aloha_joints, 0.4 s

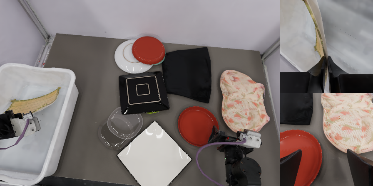R joints 2 77 2 65 10 3, 313 -319 80, 97 -13 -20, -14 -99 -2, 89. L joints 37 66 56 -54 28 106, 251 439 176, 59 -12 -80, -79 -29 -54, 6. Camera 124 4 770, 41 4 -91, 10 -99 1
[0.648, 1.147, 0.985, -0.943, 0.481, 1.853, 0.06, 0.026, 1.343, 0.027, 1.139, 0.169, 0.046, 1.00]

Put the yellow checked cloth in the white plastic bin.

[0.694, 1.114, 0.784, -0.837, 0.543, 1.911, 0.00, 0.026, 1.343, 0.027, 1.139, 0.169, 0.046, 1.00]
